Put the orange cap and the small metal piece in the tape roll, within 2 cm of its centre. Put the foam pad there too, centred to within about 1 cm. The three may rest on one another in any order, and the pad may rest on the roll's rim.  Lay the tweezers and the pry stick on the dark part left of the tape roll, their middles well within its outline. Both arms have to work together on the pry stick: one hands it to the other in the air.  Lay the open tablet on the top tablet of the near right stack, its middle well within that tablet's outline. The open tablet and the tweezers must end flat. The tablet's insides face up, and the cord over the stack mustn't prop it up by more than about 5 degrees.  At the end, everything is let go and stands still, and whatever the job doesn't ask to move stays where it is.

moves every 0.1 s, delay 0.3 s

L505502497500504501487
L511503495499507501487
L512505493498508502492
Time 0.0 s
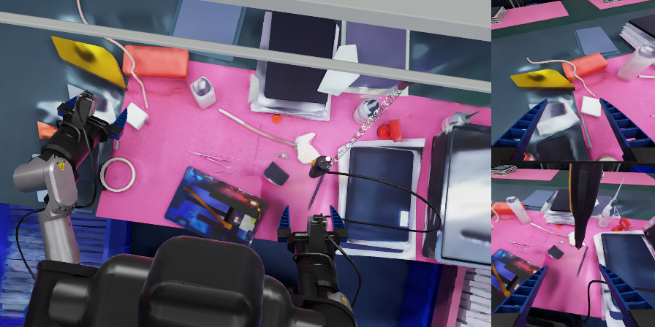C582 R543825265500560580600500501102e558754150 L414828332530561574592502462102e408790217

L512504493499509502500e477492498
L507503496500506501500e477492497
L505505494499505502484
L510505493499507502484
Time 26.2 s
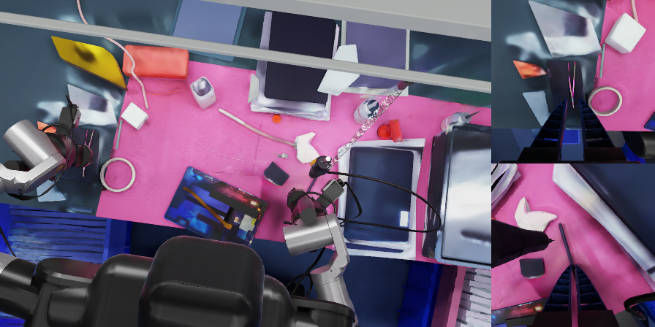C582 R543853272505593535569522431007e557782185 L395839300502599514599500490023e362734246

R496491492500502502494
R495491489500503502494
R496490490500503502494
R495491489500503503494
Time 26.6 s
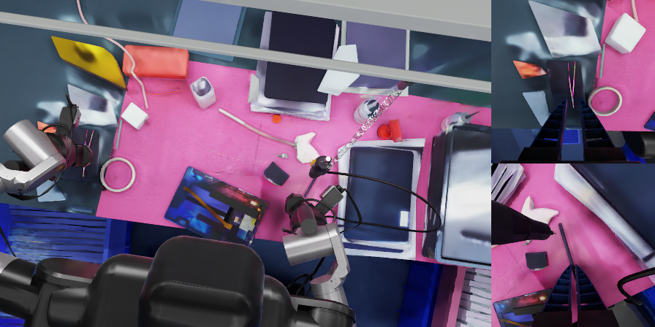C582 R540851269503593537567525430007e556781181 L395839300502599514599500490023e362734246

R495490490501504503494
R498494494
R495495495501502502494
R491494494501502503494
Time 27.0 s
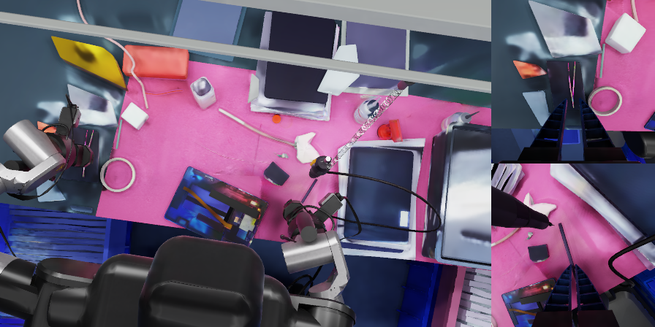C582 R538847264501593537563528427007e555779177 L395839300502599514599500490023e362734246

R488493493501502504494
R488494494502502504494
R488494493502502504494
R488494492501502504494
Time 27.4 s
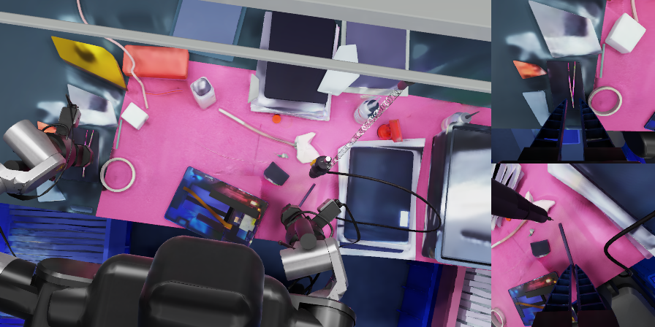C582 R535845262499593537560531426007e553778173 L395839300502599514599500490023e362734246

R489493493501502504494
R492495495501501503495
R490496499502500503495
R487495502503499504494
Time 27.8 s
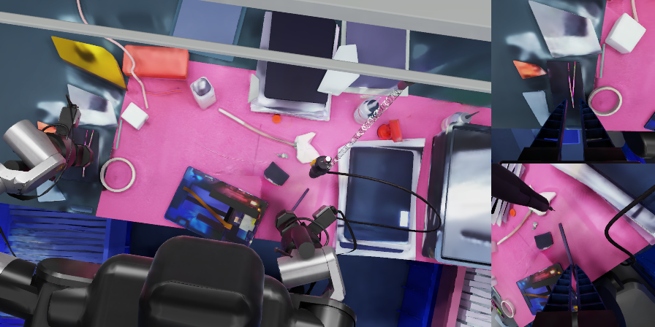C582 R530843259495592539556535425007e551776169 L395839300502599514599500490023e362734246

R485495503503499504495e504498498
R486495502503499503495e504498499
R486495503503498503495
R486495503503499504495
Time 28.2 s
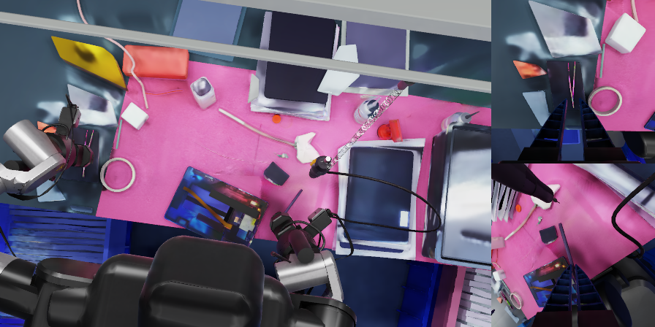C582 R525842259490590542554540426007e551775167 L395839300502599514599500490023e362734246

R487495503502499504495
R489496502502499503495
R489496505503498503495
R487496506503498503495
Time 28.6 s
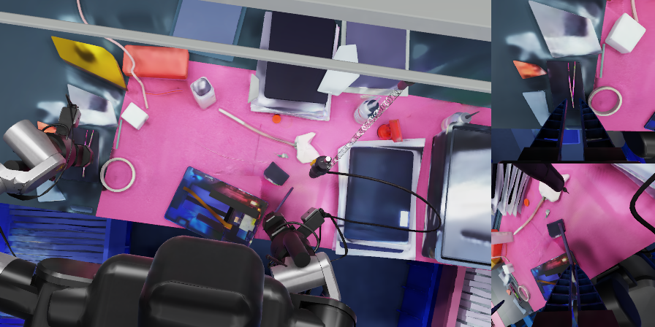C582 R520840260485588544553545428007e551775166 L395839300502599514599500490023e362734246

R487496506503498503495
R487496507503498503495
R487497507503498503495
R487496508503497503495
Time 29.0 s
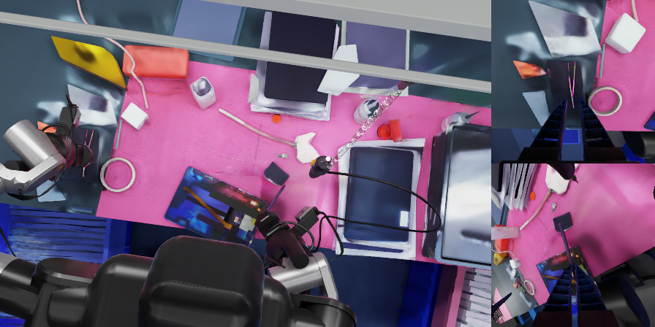C582 R514839262480586547553550431007e551775167 L395839300502599514599500490023e362734246

R487496507503497504495
R489496507503498503495
R490498506502498502495
R488497508503498503495
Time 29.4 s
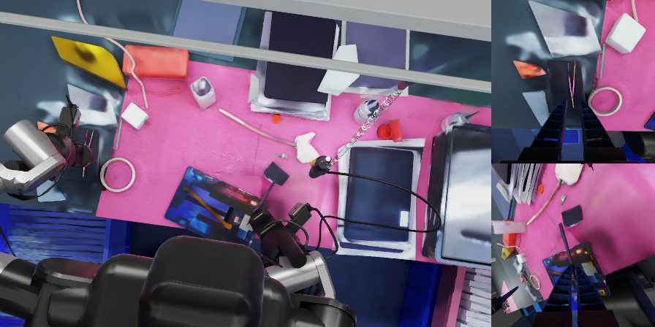C582 R509837264473583549552555435007e550776168 L395839300502599514599500490023e362734246

R487497510503498503495
R488497509503497503495e506503508
R487496509503497503495e507503509
R489497509503498502495
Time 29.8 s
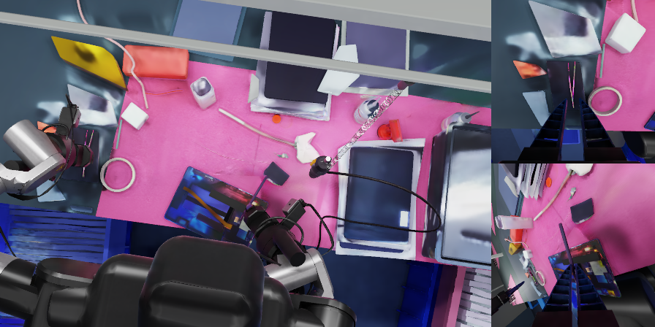C582 R504837267469580551551559438007e551777169 L395839300502599514599500490023e362734246

R488497509503498503495
R489497508503498503495
R490497508503498502495
R489497509503497503495
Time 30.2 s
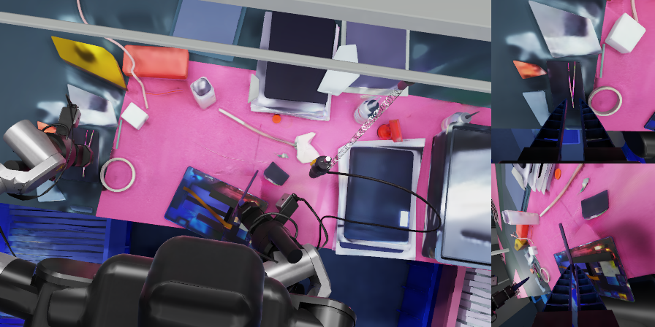C582 R499835270464577553551564442006e552778172 L395839300502599514599500490023e362734246

R488497510503497503495
R490498510503498503495
R488497510503498503495
R488497510503498503495
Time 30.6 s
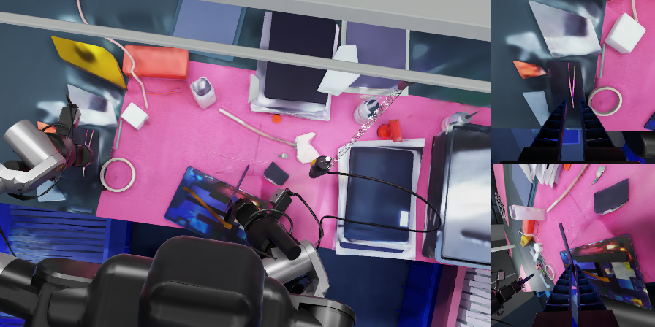C582 R494835273459573554550568446006e552779175 L395839300502599514599500490023e362734246

R488496510503498503495
R490497509503498503495
R490497509503498503495e506502509
R490497510503499503495
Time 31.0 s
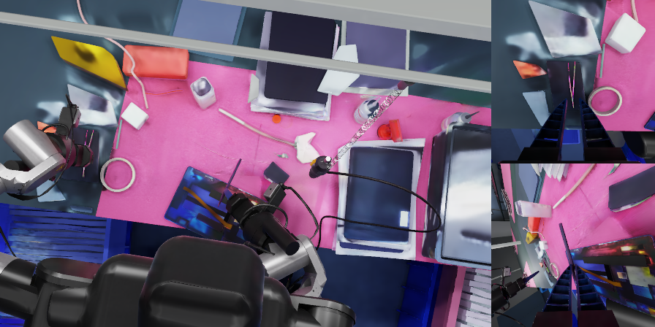C582 R489834276454569555548572450006e552781178 L395839300502599514599500490023e362734246

R489497510503499503495
R488497510503499503495
R489497510504499503495
R490497509504499503495
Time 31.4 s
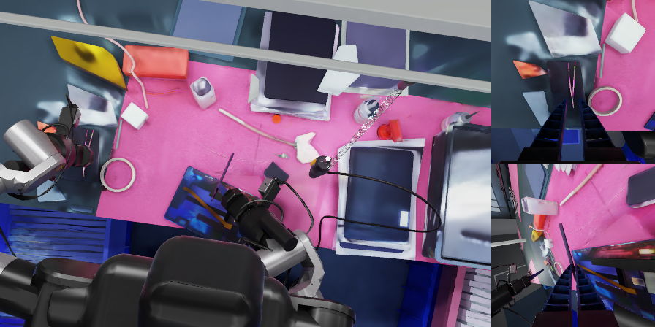C582 R485833280450565557545576453006e552782181 L395839300502599514599500490023e362734246

R491498508503499503495
R492497508502499503495e505502510
R493497507e505502509
R494498506502499502495
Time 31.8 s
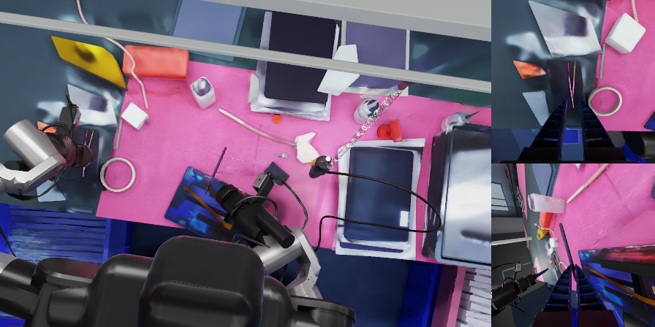C582 R481832283446560559542580457006e552783184 L395839300502599514599500490023e362734246

R494498506503499502495
R496500505
R496499505501500501495
R496498505502500502495
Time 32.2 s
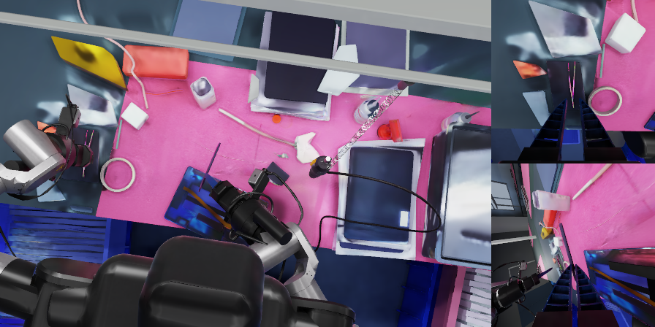C582 R478831285444557560540582459006e553784187 L395839300502599514599500490023e362734246

R496498505
R497499503501500501495
R497498504
R497498504502500501495
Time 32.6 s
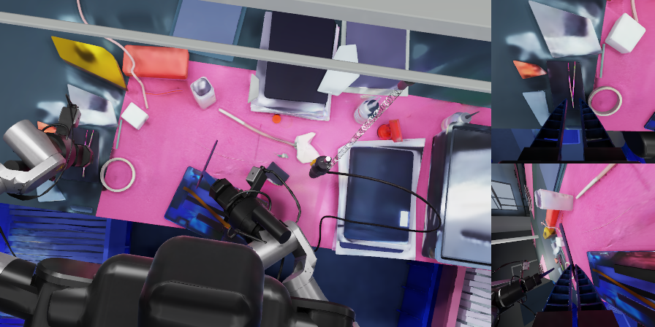C582 R476831287443555561539583461006e553784188 L395839300502599514599500490023e362734246

R496497505502500502495e505500506
R496498504e505500507
R497499504502499501495
R497499504
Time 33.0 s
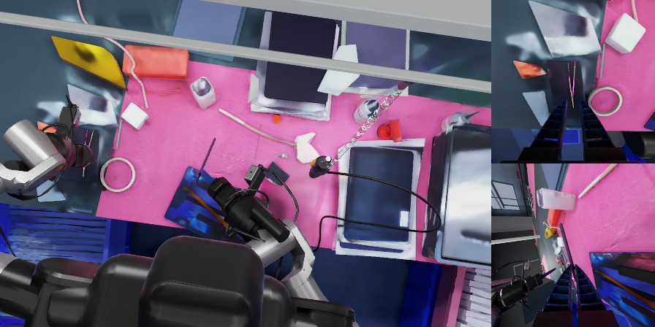C582 R474830288442553562536585461006e553785189 L395839300502599514599500490023e362734246

R498500503
R497498504501500501495
R498498503
R500499502
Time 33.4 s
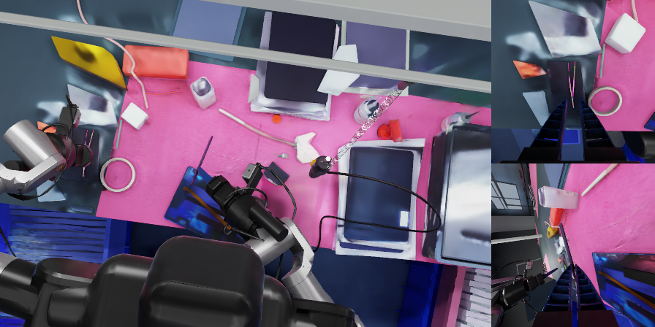C582 R473830289441551562536586463006e554785191 L395839300502599514599500490023e362734246

hold
hold
L515497501500502497500
L530494502500503493500
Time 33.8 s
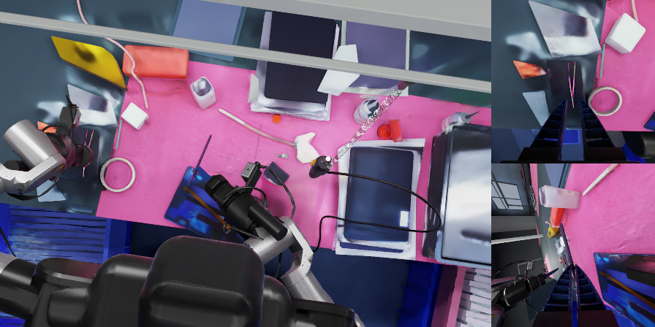C582 R472830290440551562535586463006e553785192 L395839300502599514599500490023e362734246

L530495502501503493500
L532496502501503492508
L537495501500503491508
L543493502500504490505
L531495502501503493500
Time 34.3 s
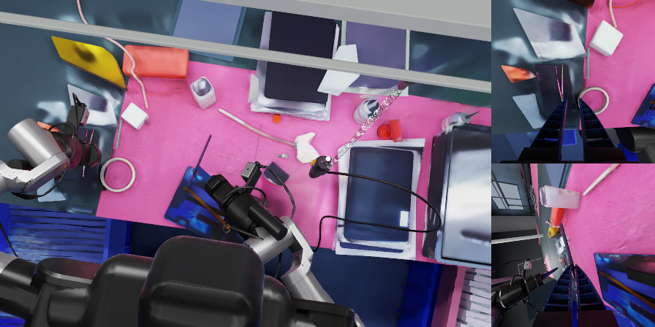C582 R472830290440550562535586463006e553785192 L404837300510598515599492487026e363735247

L530495502501503493500
L536494501500503492500
L543492502500504490500
L531494501500503493500e504514501
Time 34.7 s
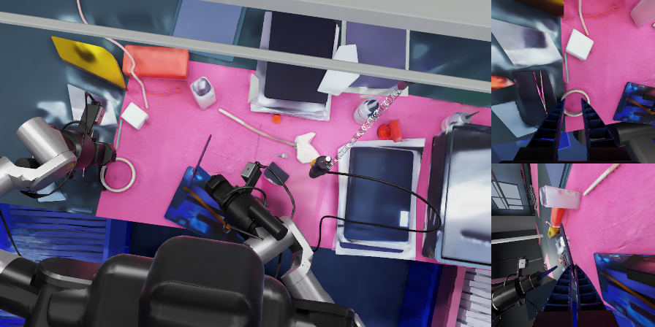C582 R472830290440550562535586463006e553785192 L416835301520597514597482483030e364738248

L530495501501503493506e505515500
L535494500501503491506
L541493501500504490500
L530495501500503493500
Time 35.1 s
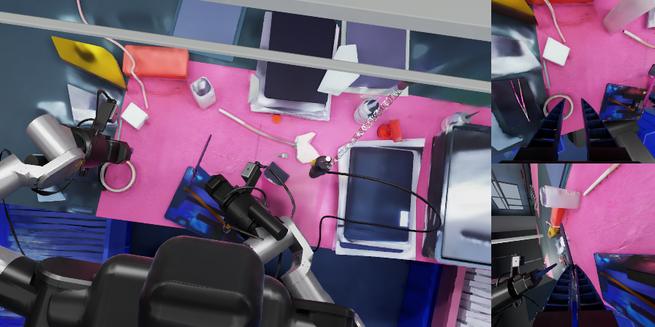C582 R472830290440550562535586464006e553785192 L429832302530594514594473479032e366742249

L529494501500502493500
L535494500500503492500
L542492502501504490500
L530494501501503493500
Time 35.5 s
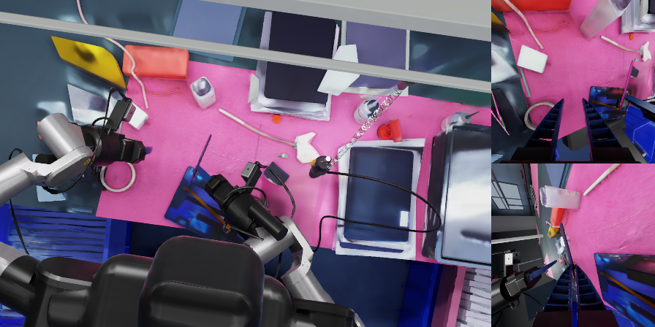C582 R472830290440550562535586464006e553785192 L441830302541590513590463475035e368746251

L529495500500503493500
L534494500500503492500
L536493501500503491500e514520504
L530494501500503493500e512518502
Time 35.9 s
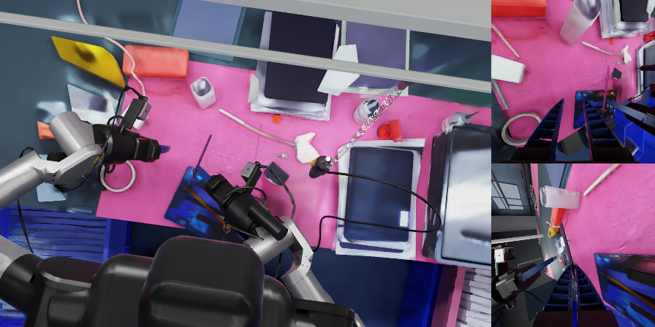C582 R472830290440550562535586464006e553785192 L453827303550586512584455471035e371751253

L524495500500502494500
L520496500500502495500
L518496500500501496500
L515497500500501497500
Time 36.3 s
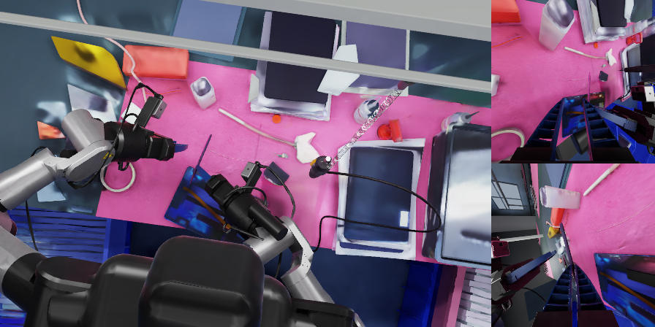C582 R472830290440550562535586464006e553785192 L464825303558581510579447468035e375756254

L513498499500501497500
L511498500500501497500
L510498499
L510498499500501498500
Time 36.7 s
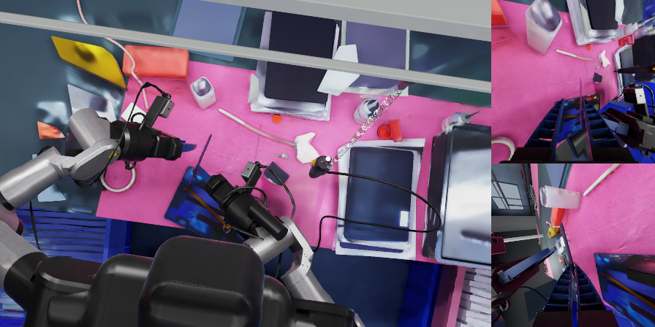C582 R472830290440550562535586464006e553785192 L469824304561578510576444467035e377758255

L510498499
L510498500500501498500
L507499500
L505500499
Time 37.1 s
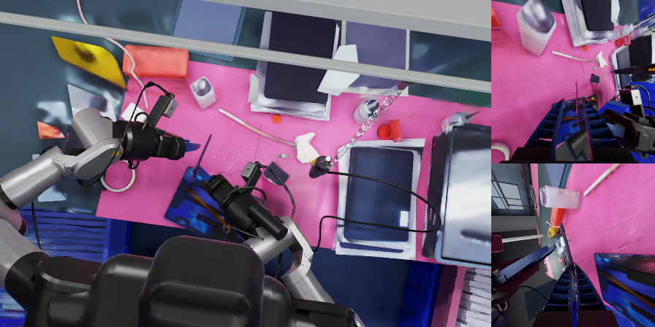C582 R472830290440550562535586464006e553785192 L471823304563577509575443466035e378759256

L504500499
L504500498
L504499499
L504499499
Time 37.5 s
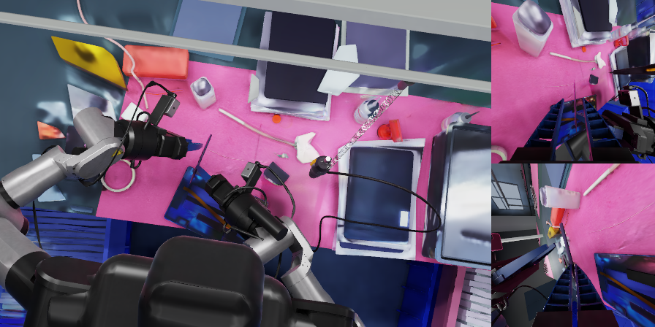C582 R472830290440550562535586464006e553785192 L472823304563577509574443466035e379759256

L503500499
hold
hold
hold
hold
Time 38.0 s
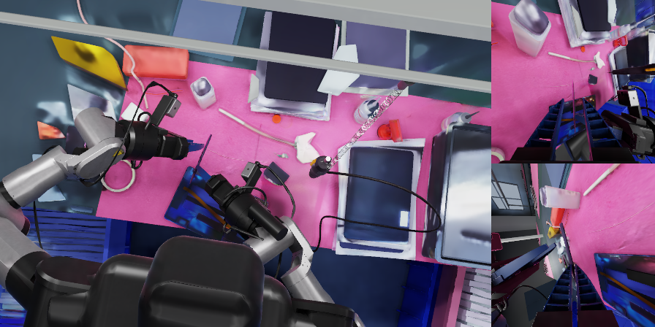C582 R472830290440550562535586464006e553785192 L473823304564576509574442466035e379760256

L505505501
L509510502
L506507500
L505506501
L506507502
L507508501
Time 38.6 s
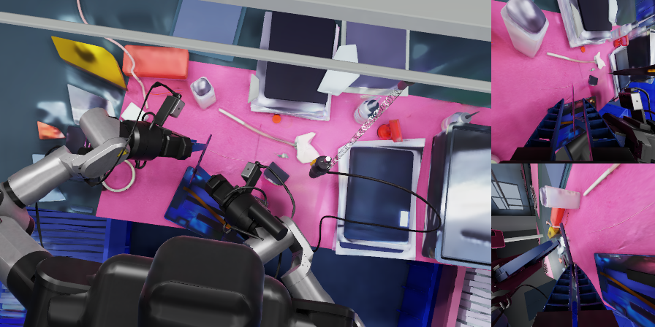C582 R472830290440550562535586464006e553785192 L475826304564576509574442466035e381762257

L504504500
L503504500
L504504501501500499500
L504505501
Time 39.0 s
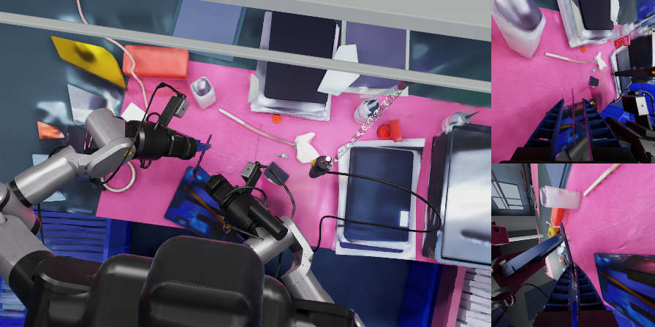C582 R472830290440550562535586464006e553785192 L477828304564576509574442466035e383763257

L503505500
L503506500
L503504500
L502502501500500500464
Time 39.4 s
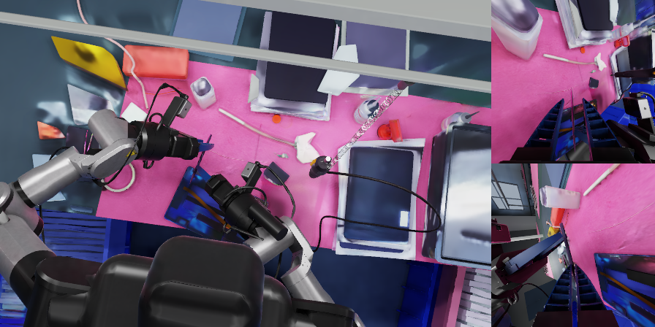C582 R472830290440550562535586464006e553785192 L479830305565576509573441465035e384765257

L500500501500500500464
L500500500500500500477
hold
hold
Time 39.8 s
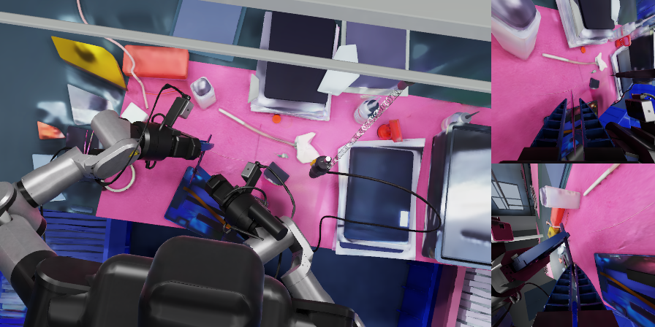C582 R472830290440550562535586464006e553785192 L480831305565576509573442465004e385765257

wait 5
R500500500500500500523
R500500500500500500523
R500500500500500500518
hold
hold
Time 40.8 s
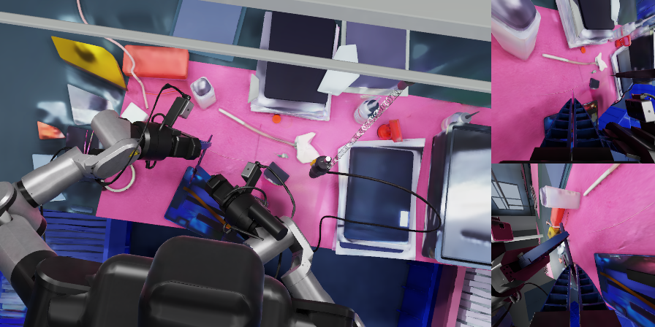C582 R472830290440550562535586464025e553785192 L480830305565575509573441465003e385765257

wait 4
R503497496
R507494492
R509494490
R510494490
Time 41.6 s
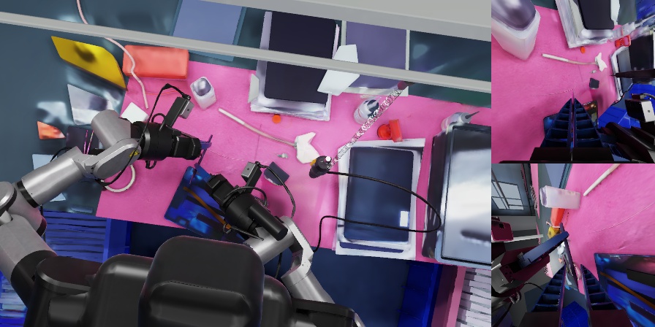C582 R473829290440550562535587464028e554784191 L480831305565575509573441465003e385765257

R509494490
R510496494500500498500 L494501501
R511498497500500496500 L488502501500499501497
R512499500501500495500 L482503503
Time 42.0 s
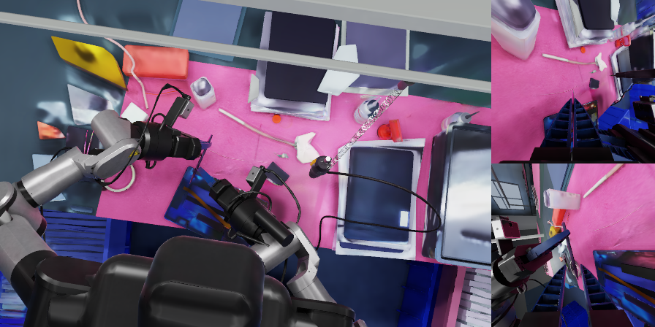C582 R476827286440550562535587464028e557783188 L480831305565575509573441465003e385765257

R512500500501499496500 L483502503500498501497
R512500500500499495500 L483502503
R512499500500499495500 L485502503
R508499503501500496500 L484502503500498501497
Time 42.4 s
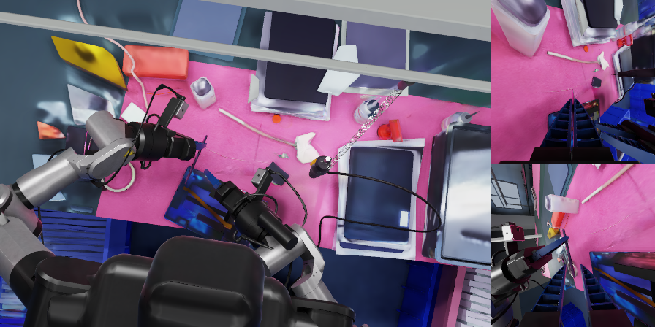C582 R480826286442553562540585465028e559782187 L475832305564576510574442467003e383764256

R508503505501500495500 L484502503
R506503506501499496500 L483502502
R506503507501499496500 L483502503500498501497
R507504507501499495500 L482502503
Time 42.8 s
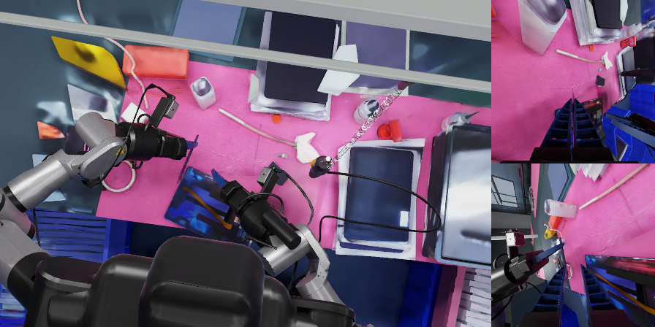C582 R484826286446556562546582466028e561781187 L470833305564576510575442468003e380763254

R507504507501499494500 L483502503
R507503507501500495500 L483502503501498501497
R506503506501500496500 L483502503
R506504506501499495505 L484502502500499501497
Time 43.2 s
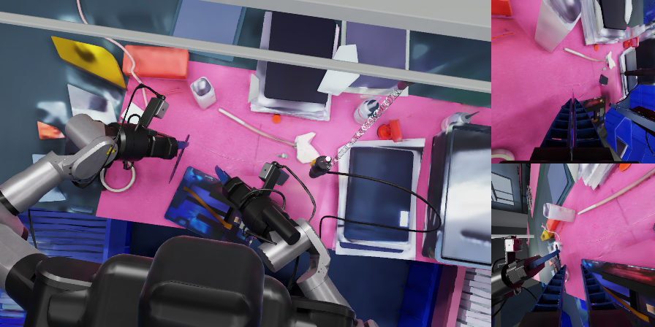C582 R487828289449559562553579468028e561782190 L464834306563577511576442470003e377761252

R506504506500499495505 L483502503
R506503507501500495500 L483502503500498502497
R506503507501500495500 L482502502
R506504506500499495500 L484502502e496500492
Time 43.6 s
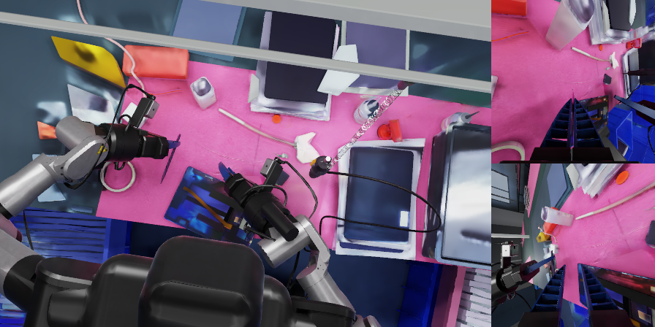C582 R490829291452562563558576470033e561782192 L458834306563577512576442471003e375760250

R507504507501499495500 L483502503500499501497e496501492
R507504507501499495500 L485502502
R507504506501499495500 L487502501500498500497
R506503506501499495500 L484502501
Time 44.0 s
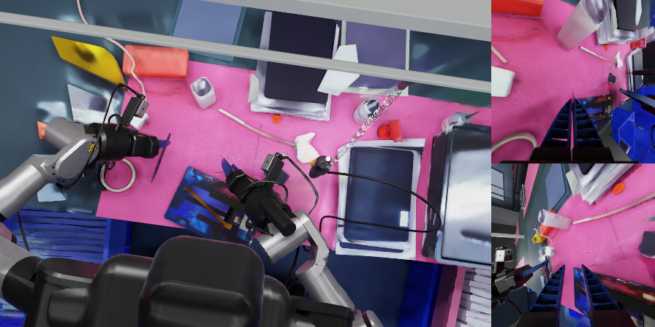C582 R492830294456564563563572471033e561783194 L451836307561578513578444473003e373759248

R507504506501500495500 L483502502
R506504506501500495500 L483502503500499501497
R506504506500499495500 L483502503500498502497
R506504506500499495500 L482502502
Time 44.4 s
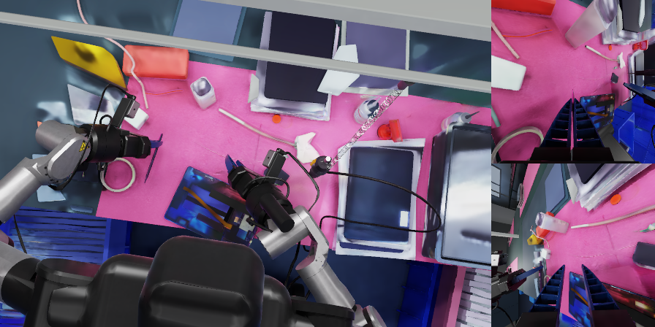C582 R495832297460566564569568473033e561783197 L446836307561578514578443474003e371758245

R506503506501499495500 L483502502500499501497
R506504506501499496500 L482502502500498501497
R505504506501499496500 L483502502
R506504506501499495500 L483502502500499501497
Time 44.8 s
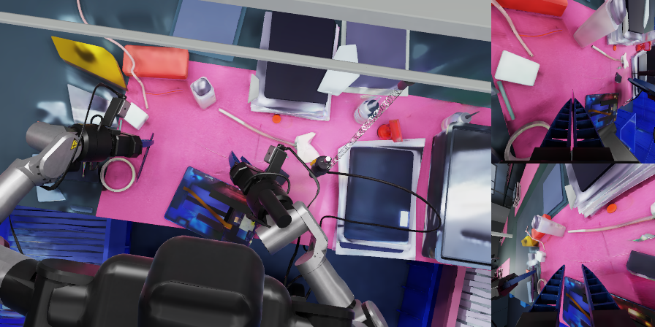C582 R498833299464568564574563474033e561783199 L440837307560579515580444476003e370757244

R505504505500499495500 L483502503500498501497
R505504505500499495500 L483502502
R505504505501499495500 L483502502500499502497
R505504505501499495500 L483502502
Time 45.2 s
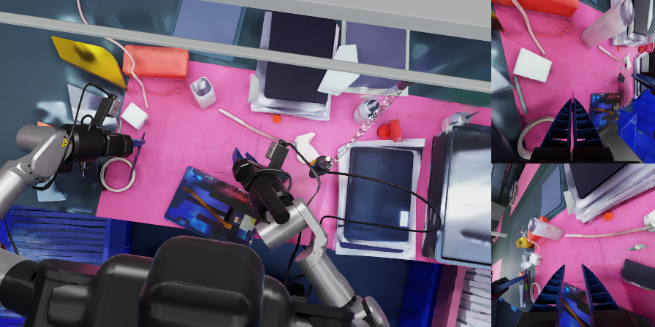C582 R500834302468569564578558476033e561784201 L434838308559579516580444479003e369756243

R505505505500499495500 L483501502500499501497
R505504506500499495500 L482502502
R504504506501499496500 L483502502500498501497
R504504505501499496500 L483502502
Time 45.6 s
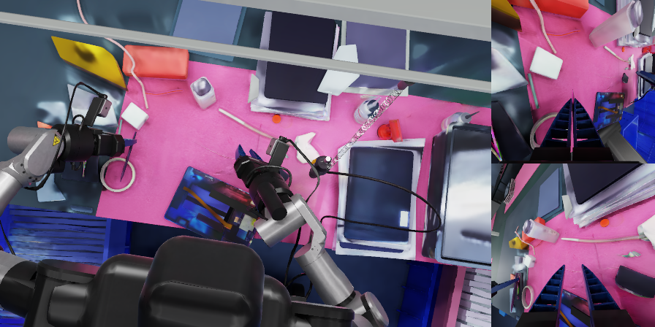C582 R503836304472571565582553477033e560784204 L429839308558580516581445480003e368755241

R505504505501500495500 L483501502500499502497
R505504506501499495500 L482501502
R504504505500499495500 L483501502500499501497e500502496
R506504505500499495500 L483502502e500502495
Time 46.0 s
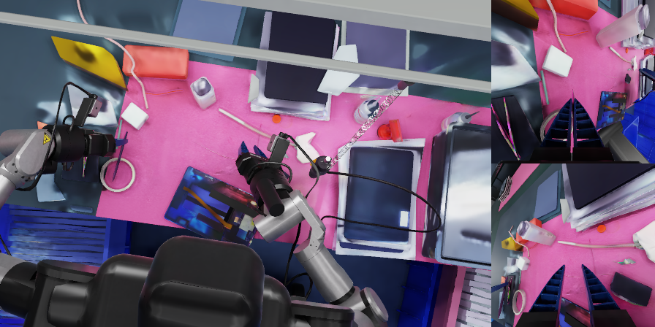C582 R506837307477571566586547479033e560784206 L422841309557581517582446482003e367755240

R505504505501499495500 L486503502500498500497
R505504506501499495500 L487502501
R504504505500499496500 L488502500500499501497
R505504505500499495500 L487502501
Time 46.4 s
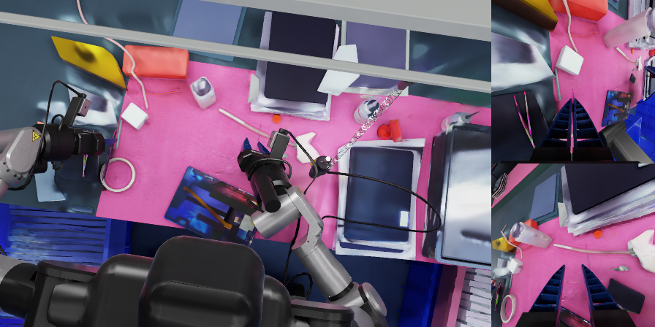C582 R508838309481572567589541480033e560784208 L415841309555581518583447484003e367755239

R506504505501499495500 L485502502500499501497
R504504505501499495500 L484502502
R505504506501499495500 L485502501500499500497
R504504506500499495500 L486502502500498500497
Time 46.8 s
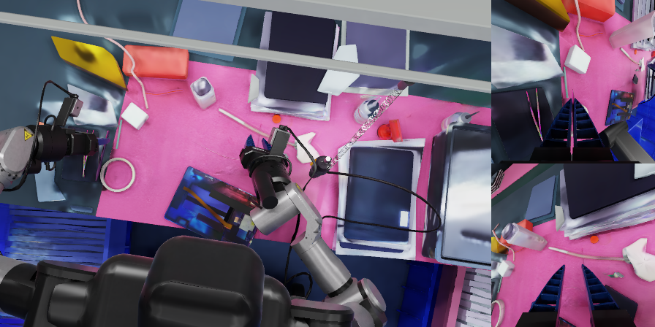C582 R511840312485573567592535482033e559784211 L410842309554582519584448485003e367755239

R505504505500499495500 L487502501
R505504505501499496500 L487502501500499500497
R505505505501499496500 L487503501499499501497
R506505506500499495500 L488503501500499501497
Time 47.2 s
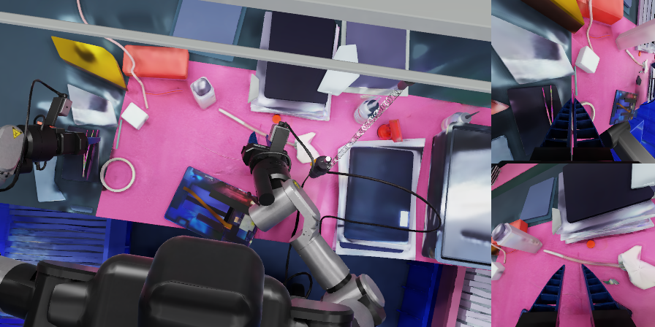C582 R513841314490573568594529483033e559784213 L404843310553582520585448487003e367755239

R505504506501499494500 L489502502500499500497
R506504507501499494500 L488503501
R505505505500499495500 L488503502500499500497
R506504507501499495500 L488502503
